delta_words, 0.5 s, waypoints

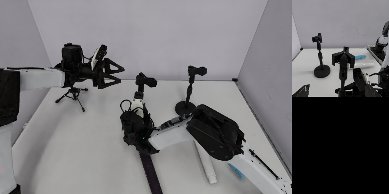R -16 557 594, 17 5 98, -99 0 17, 24. L -99 402 602, 100 6 -6, -6 -1 -100, 79. Camera 680, 0 65 76, 100 -1 0

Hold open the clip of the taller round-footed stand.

R left 1 down 7 near 3 tipnear 1 ccw 1 tipright 1 close 24 L right 58 down 12 near 8 tipnear 1 cw 9 tipright 3
